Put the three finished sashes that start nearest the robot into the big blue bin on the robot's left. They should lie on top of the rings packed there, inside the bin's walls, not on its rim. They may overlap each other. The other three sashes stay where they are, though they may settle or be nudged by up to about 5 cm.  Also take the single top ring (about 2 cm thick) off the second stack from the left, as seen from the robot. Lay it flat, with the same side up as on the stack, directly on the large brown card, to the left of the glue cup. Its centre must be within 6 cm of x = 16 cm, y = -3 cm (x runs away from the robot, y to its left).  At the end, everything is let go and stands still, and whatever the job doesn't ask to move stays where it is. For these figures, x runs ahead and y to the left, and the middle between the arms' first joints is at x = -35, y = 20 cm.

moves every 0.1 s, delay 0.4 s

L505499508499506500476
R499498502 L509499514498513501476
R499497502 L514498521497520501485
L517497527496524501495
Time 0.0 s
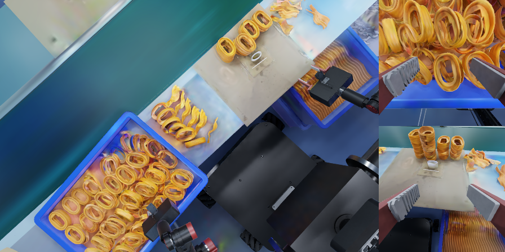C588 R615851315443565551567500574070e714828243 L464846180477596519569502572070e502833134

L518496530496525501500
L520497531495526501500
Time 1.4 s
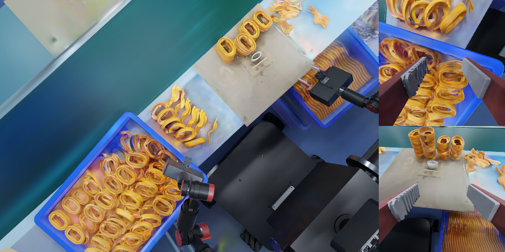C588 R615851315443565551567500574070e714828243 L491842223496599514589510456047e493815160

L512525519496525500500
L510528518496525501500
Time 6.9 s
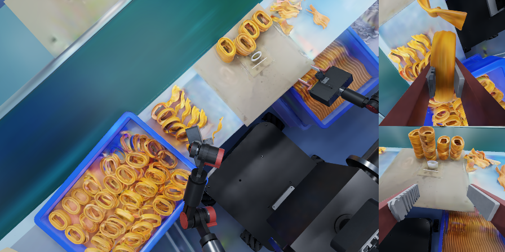C588 R615851315443565551567500574070e714828243 L505838241508600504530502405016e496799177

L454500453500496500490
L454500453500496501490
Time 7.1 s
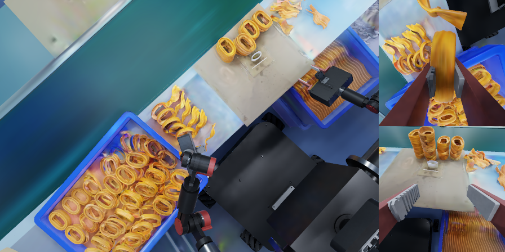C588 R615851315443565551567500574070e714828243 L500837236508600505531502405016e493801173

L456500453499497500490
L456499453499497500490
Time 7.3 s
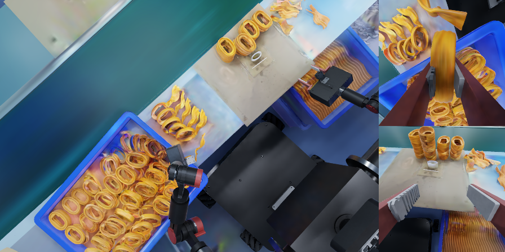C588 R615851315443565551567500574070e714828243 L488837223508600505534502406016e486803163

L457503455500496500490
L459508457500496500490
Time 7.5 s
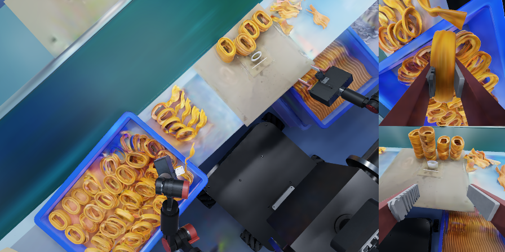C588 R615851315443565551567500574070e714828243 L478837213508600505536502407016e481805154

L470519468
L479528477
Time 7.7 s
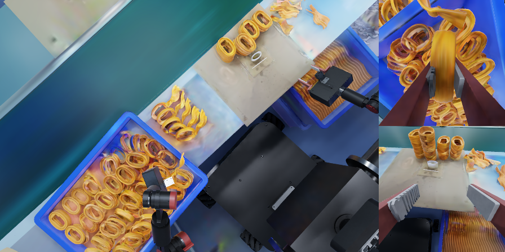C588 R615851315443565551567500574070e714828243 L468837203508600505538501408016e477805146

L488526487
L494520493
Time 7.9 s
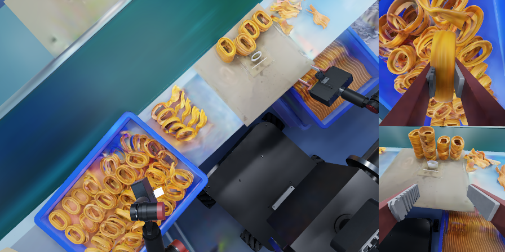C588 R615851315443565551567500574070e714828243 L459838194508600505540502409016e474805137

L498516496
L499513498
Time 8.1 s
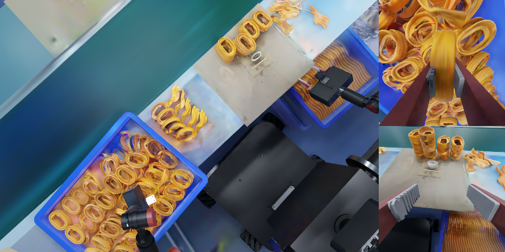C588 R615851315443565551567500574070e714828243 L453842188508600505541502409016e473806131

L500506500
hold
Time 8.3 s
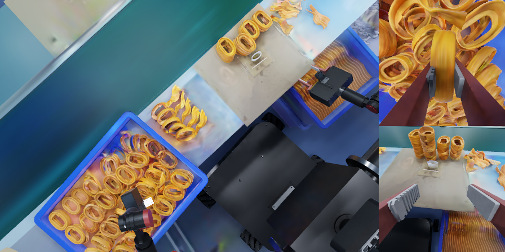C588 R615851315443565551567500574070e714828243 L451847185508600505542501409016e474807128

hold
hold
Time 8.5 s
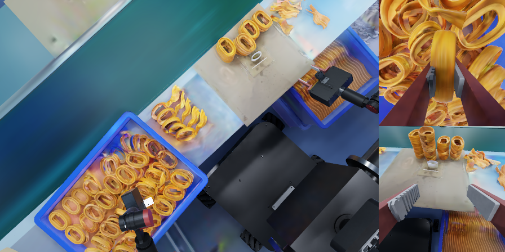C588 R615851315443565551567500574070e714828243 L451850185508600505542501409016e474809126

L500500500500500500517
L500500500500500500517
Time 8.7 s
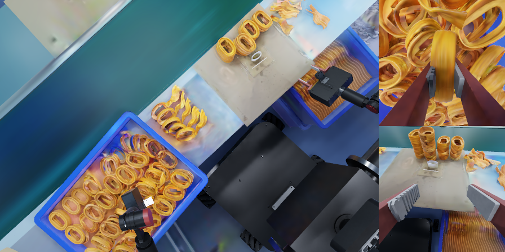C588 R615851315443565551567500574070e714828243 L451852185508600505542501409016e475809126

L500500500500500500512
hold
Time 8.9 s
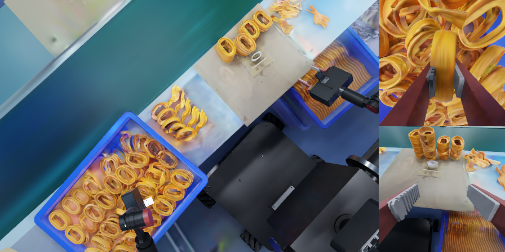C588 R615851315443565551567500574070e714828243 L451852185508600505542501409016e475809126

hold
hold
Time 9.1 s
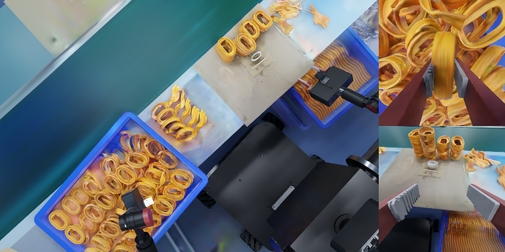C588 R615851315443565551567500574070e714828243 L451852185508600505542501409026e475809126

hold
L499485500501498500500
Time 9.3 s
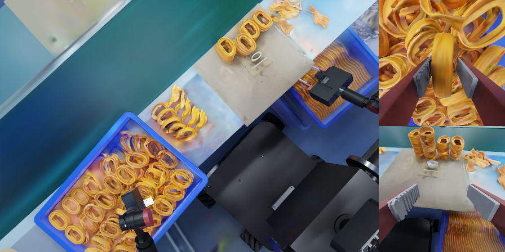C588 R615851315443565551567500574070e714828243 L451852185508600505542501409032e475809126

L499470500501495501500
L506466510502493501500
L515467519503492500500
L527483534503491501500
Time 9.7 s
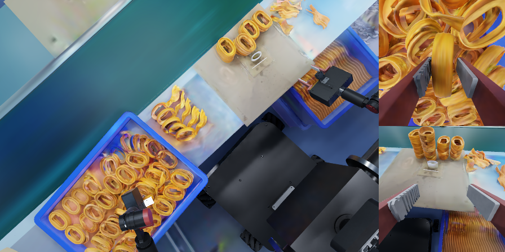C588 R615851315443565551567500574070e714828243 L451851184508600505542501409032e474809126

L537498547503491501500
L542503551503492500500
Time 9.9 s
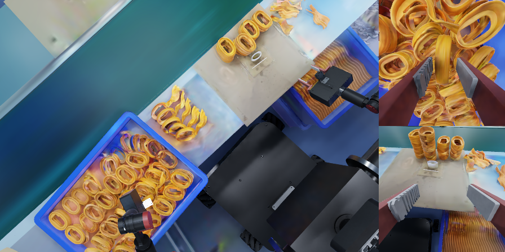C588 R615851315443565551567500574070e714828243 L451844185507600506547502412032e474807128

L541503549503492500500
L541503550503492501500
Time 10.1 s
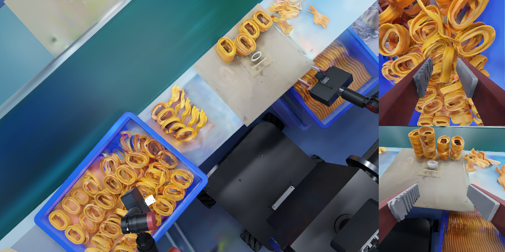C588 R615851315443565551567500574070e714828243 L454839188507599508551504414032e473806131

L541503551503491501500
L541503551503491500500
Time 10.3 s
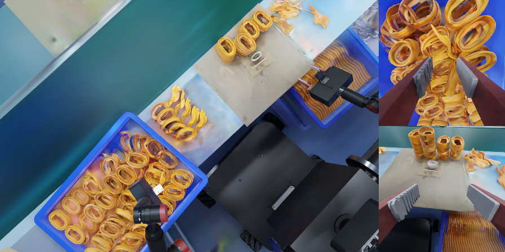C588 R615851315443565551567500574070e714828243 L464838201505599511559507419032e478808141

L541503549503491500500
L540511548503491501500
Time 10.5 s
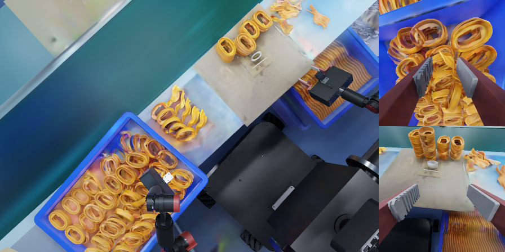C588 R615851315443565551567500574070e714828243 L472839211503599514564509424032e482810149

L540519547503491501500
L535531541502491500500
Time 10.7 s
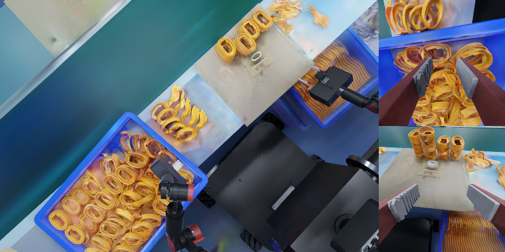C588 R615851315443565551567500574070e714828243 L481840222502599516570510429032e488811157

L531539536502491500500
L524535527502493501500
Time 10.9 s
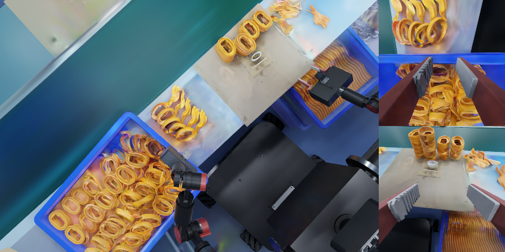C588 R615851315443565551567500574070e714828243 L490841233500598518575512435032e494811165

L517529520502495500500
L509515510501497500500
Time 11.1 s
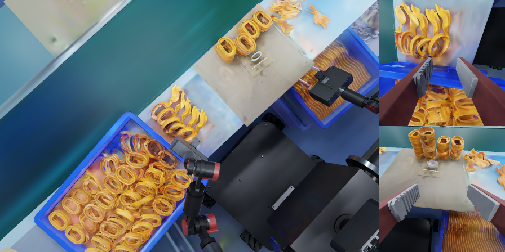C588 R615851315443565551567500574070e714828243 L498846243498598520579514441032e500812170

L502503502
hold
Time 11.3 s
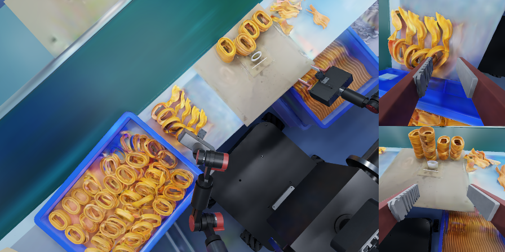C588 R615851315443565551567500574070e714828243 L504854250496598522583515446032e506814172

hold
hold
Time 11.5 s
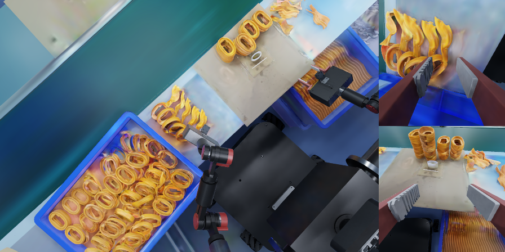C588 R615851315443565551567500574070e714828243 L506860254495597523585516449032e509816173

L500512503
L499524506500499499500
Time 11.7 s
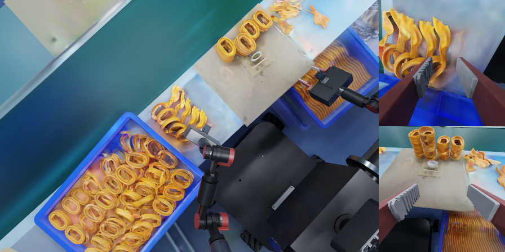C588 R615851315443565551567500574070e714828243 L507860254495597523585516449032e510816173

L499527507
L499527507
L499522506
L500517504
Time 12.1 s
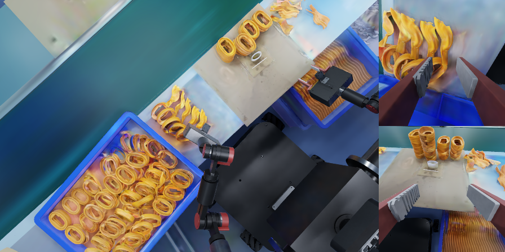C588 R615851315443565551567500574070e714828243 L507863255495597523585516450032e510817173

L500512503
L500509502
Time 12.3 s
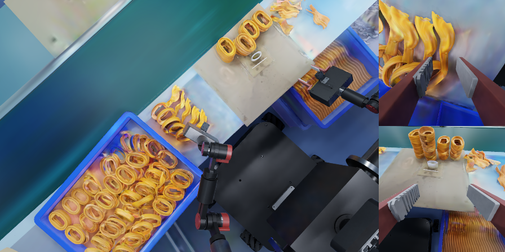C588 R615851315443565551567500574070e714828243 L506868256495597523586516451032e511817172

L500509502
L499509502
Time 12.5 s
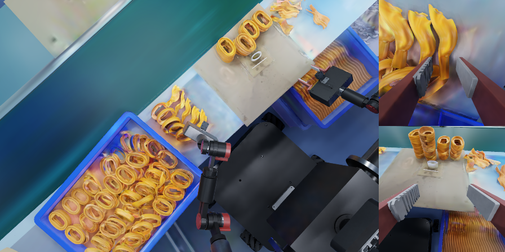C588 R615851315443565551567500574070e714828243 L506874258495597523586516451032e511818172

L500504501
hold
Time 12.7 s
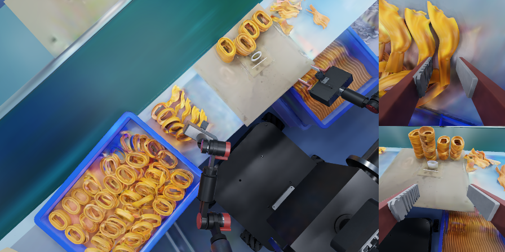C588 R615851315443565551567500574070e714828243 L506876258495597523586516451032e512818172

hold
hold
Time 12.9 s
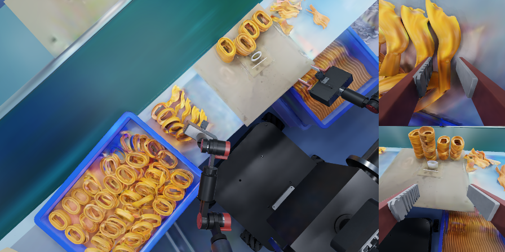C588 R615851315443565551567500574070e714828243 L506878259495597523586516451032e512818172

L499501500500500500468
L500500500501500500468
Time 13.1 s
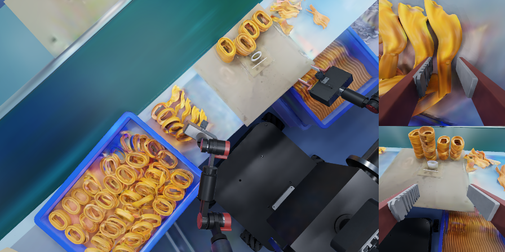C588 R615851315443565551567500574070e714828243 L506879259495597523586516451032e512818172

L500500500501500500478
L500501500500500500483
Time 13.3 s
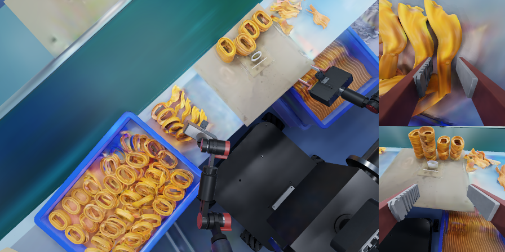C588 R615851315443565551567500574070e714828243 L506879259495597523586516451032e512818172

L500500500500500500483
L500500500500500500483
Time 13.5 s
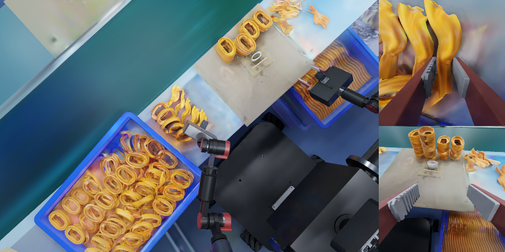C588 R615851315443565551567500574070e714828243 L506879259495597523586516451020e512818172

L504489499
L509479498
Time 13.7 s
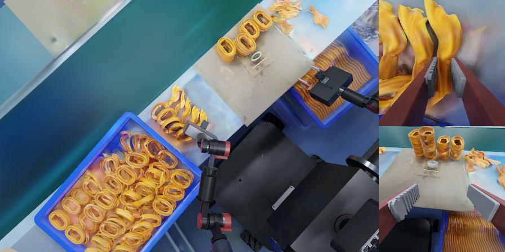C588 R615851315443565551567500574070e714828243 L506879259496597524586516451018e512818172

L509475498
L507472499
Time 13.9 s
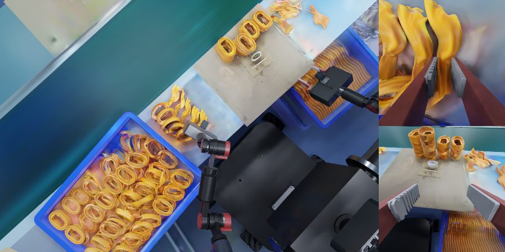C588 R615851315443565551567500574070e714828243 L506879259495597523586516451018e512818172

L504464498
L501457497
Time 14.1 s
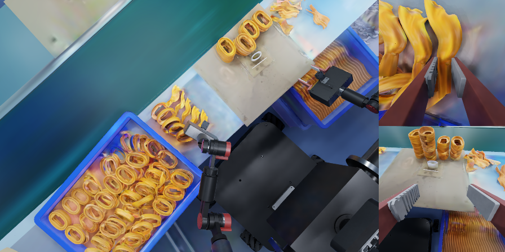C588 R615851315443565551567500574070e714828243 L507876258495597523586516451018e512818172

L498453497
L497451497
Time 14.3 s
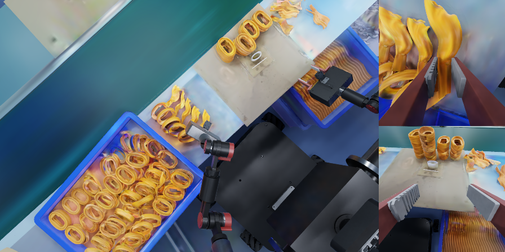C588 R615851315443565551567500574070e714828243 L509870258495597523586516451018e513817173

L497459498
L498468499
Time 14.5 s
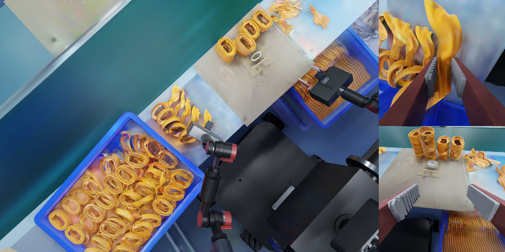C588 R615851315443565551567500574070e714828243 L510864257495597523585516450018e512816174

L499483500
L500497500
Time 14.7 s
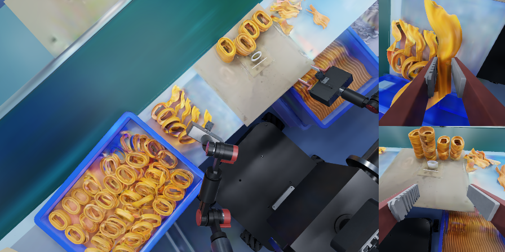C588 R615851315443565551567500574070e714828243 L509852256495597523585516450018e511812177

hold
hold
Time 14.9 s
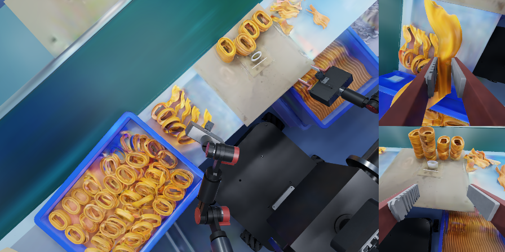C588 R615851315443565551567500574070e714828243 L509844256495597523585516450018e510809179

L487500492
L474499484
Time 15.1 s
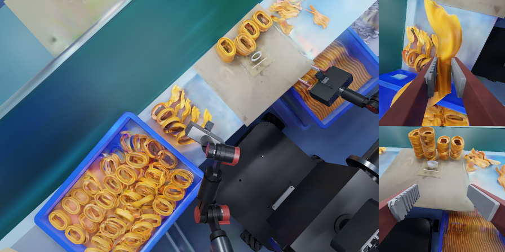C588 R615851315443565551567500574070e714828243 L508840256495597523585516450018e510807180

L461499475
L451499470
L446499467
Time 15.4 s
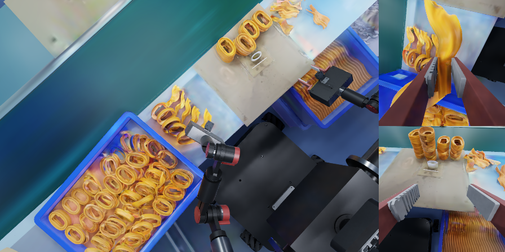C588 R615851315443565551567500574070e714828243 L508840256495597523585516451018e509807180

L446498467
L446498467
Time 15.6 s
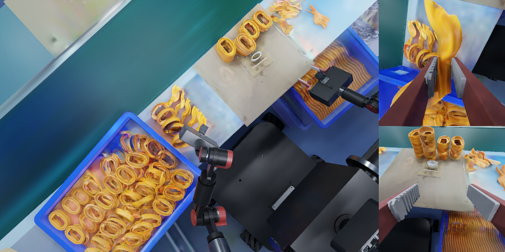C588 R615851315443565551567500574070e714828243 L501840252495597523585516451018e505808177

L446498467
L445498466
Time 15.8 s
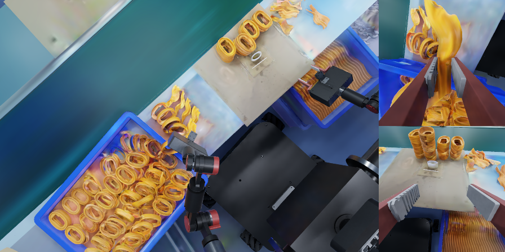C588 R615851315443565551567500574070e714828243 L493840247496597523586516451018e501809173

L446498467
L450502469
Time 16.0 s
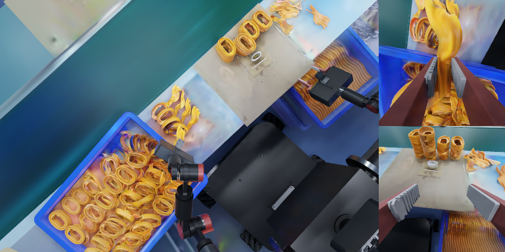C588 R615851315443565551567500574070e714828243 L479840238496597523586515451018e493809166

L452507470
L464517478
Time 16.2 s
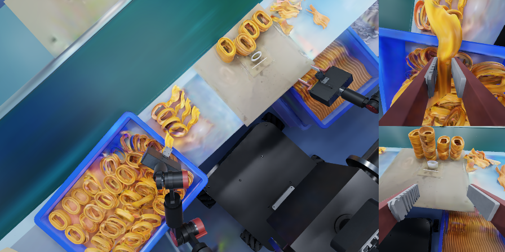C588 R615851315443565551567500574070e714828243 L467839230496597523585515450018e487808160

L475527485
L486525491
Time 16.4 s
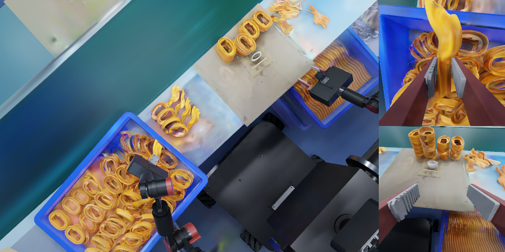C588 R615851315443565551567500574070e714828243 L456839223496597523585515450018e482807154

L493519495
L497515498
